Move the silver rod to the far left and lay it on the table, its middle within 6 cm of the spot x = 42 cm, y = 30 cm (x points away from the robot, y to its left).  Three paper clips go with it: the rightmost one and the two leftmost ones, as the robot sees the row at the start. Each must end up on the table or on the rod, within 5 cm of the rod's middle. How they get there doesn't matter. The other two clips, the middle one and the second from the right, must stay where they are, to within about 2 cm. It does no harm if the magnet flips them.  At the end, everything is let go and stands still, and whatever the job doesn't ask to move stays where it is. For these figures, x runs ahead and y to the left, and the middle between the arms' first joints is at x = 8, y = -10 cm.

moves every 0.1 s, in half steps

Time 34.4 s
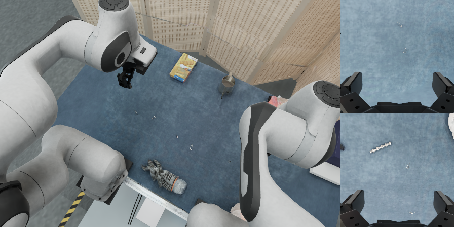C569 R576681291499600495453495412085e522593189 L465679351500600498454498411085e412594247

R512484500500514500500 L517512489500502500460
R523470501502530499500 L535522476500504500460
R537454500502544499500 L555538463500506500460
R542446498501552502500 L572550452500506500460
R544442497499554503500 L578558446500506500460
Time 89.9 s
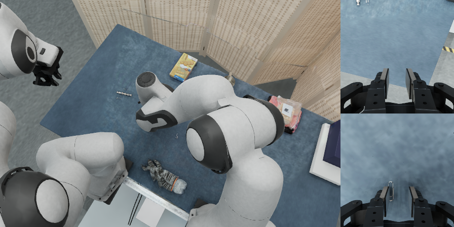C569 R476753344499600499541500409025e533612280 L390681351499600500476500403022e428596239

R502478508
R501480506
R503480505
R503480505
R503480505
R500482504
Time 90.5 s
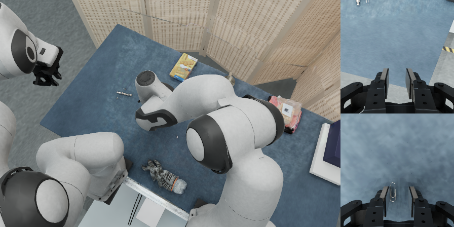C569 R476752345500600499541500409025e533612280 L390681351499600500476500403022e428596239

R501484502
R502486499
R504490498
R504494495
R504498495
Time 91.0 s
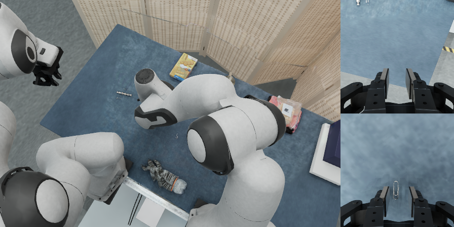C569 R476750346500600500542500409025e533611280 L390681351499600500476500403022e428596239

R502500495
R501502493
R501502493
R502502495
hold
hold
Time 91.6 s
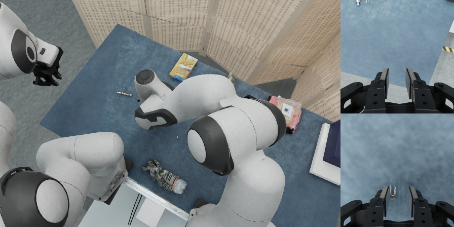C569 R476751345500600499542499409025e533611280 L390681351499600500476500403022e428596239

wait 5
R496502509
R493504515501498502500
R493504515
R494510515
R494516515
R494518515
R493522513
R493522513
R494524515
R496524514
R494524515
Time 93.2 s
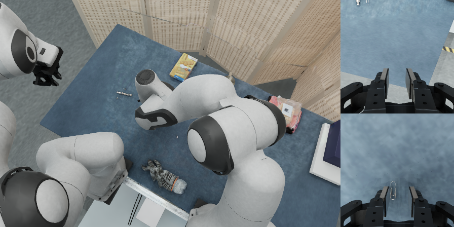C569 R476751345500600499542499409025e533611280 L390681351499600500476500403022e428596239

R494524515
R494522515
R494520515
R495518516
R495516516
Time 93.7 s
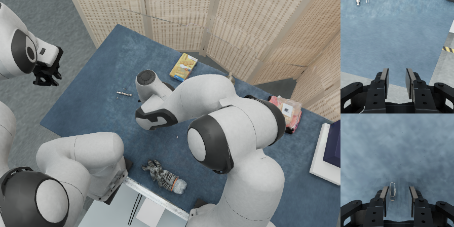C569 R476752345499600499542499409025e533612280 L390681351499600500476500403022e428596239

R495516516
R493512513
R495508507
R496502505
hold
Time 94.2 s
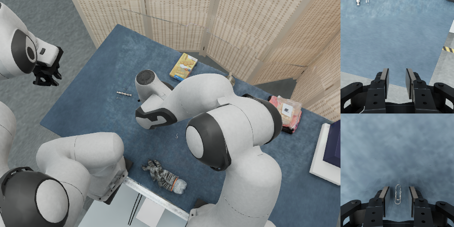C569 R476754347500600500543500410025e532613282 L390681351499600500476500403022e428596239

hold
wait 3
R501500497500502500475
R501500497500502500475
R501502497500502500478
R503502496500502500487
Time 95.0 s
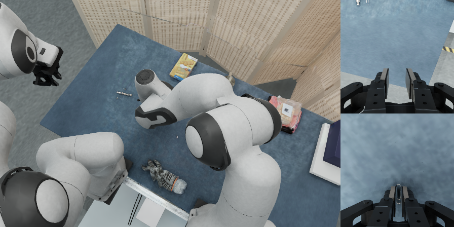C569 R475754348499600500543500410007e532613282 L390681351499600500476500403022e428596239

R503502494500502500493
R503502494500502500493
R503492494500506500493
R503480494500510500493
R491458500500522500493
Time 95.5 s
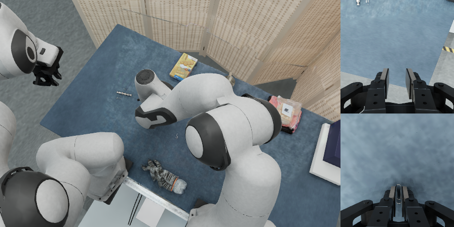C569 R475754348499600500540500408007e532613282 L390681351499600500476500403022e428596239

R480434504500532500493
R453434519500540500493
R433438528499544498493
R415454533498544496493
R410468536496546497493
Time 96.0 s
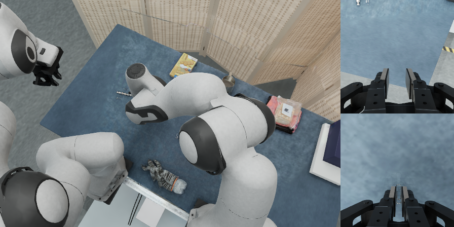C569 R466747351499600501517501401007e528613281 L390681351499600500476500403022e428596239

R408482541497546499493
R410492547497546499493
R417496548496544500493
R422496545496540500493
R437494539496532502493
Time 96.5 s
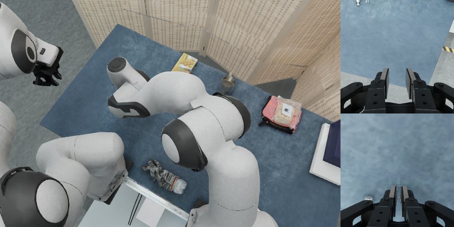C569 R451746358500600502491502400007e518619284 L390681351499600500476500403022e428596239

R449492532496526502493
R460490527496522500493
R466488521496520500493
R466490521496516500493
R467492518496512502493
